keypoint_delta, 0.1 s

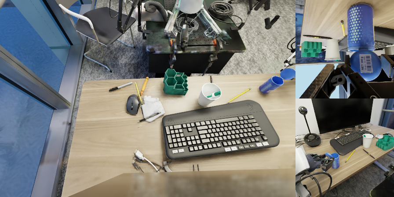R 682 536 400, -79 44 -44, 48 -1 -88, 55. Camera 651, 0 90 44, 100 -1 0

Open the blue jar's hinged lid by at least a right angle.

R501501503505499492496501510
